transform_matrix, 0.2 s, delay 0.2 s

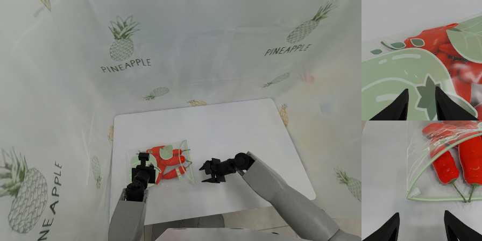R 330 -48 86, -12 73 -67, 99 15 -1, 51. L 373 212 81, 66 -4 -75, -8 -100 -1, 31. Base. Camera 162 58 940, 47 0 -88, 0 -100 0
right matrix: -0.092 0.988 -0.121 0.330 0.661 0.152 0.735 -0.048 0.745 -0.012 -0.667 0.086; gripper: 0.051
left matrix: 0.750 -0.077 0.657 0.373 -0.062 -0.997 -0.045 0.212 0.658 -0.007 -0.753 0.081; gripper: 0.031
base: 0.000 0.000 0.000

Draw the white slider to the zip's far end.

right matrix: -0.103 0.986 -0.133 0.321 0.631 0.168 0.758 -0.050 0.769 -0.006 -0.639 0.087
left matrix: 0.772 -0.077 0.630 0.364 -0.062 -0.997 -0.045 0.213 0.632 -0.005 -0.775 0.073
